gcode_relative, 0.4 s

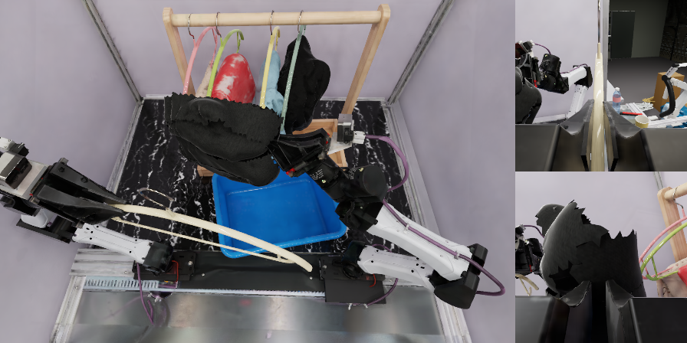R 151 -27 511, 43 71 55, 90 -26 -36, 10. L -22 218 557, -21 -87 44, -97 23 0, 11. Camera -194 -18 972, 50 3 -87, 3 -100 -1

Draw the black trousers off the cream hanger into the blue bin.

T1 G91 G1 X6.7 Y-5.7 Z0.4 A1.0 B3.1 C-1.1 S0.0
T2 G91 G1 X-2.1 Y0.4 Z-0.1 A0.0 B0.3 C-1.2 S0.0
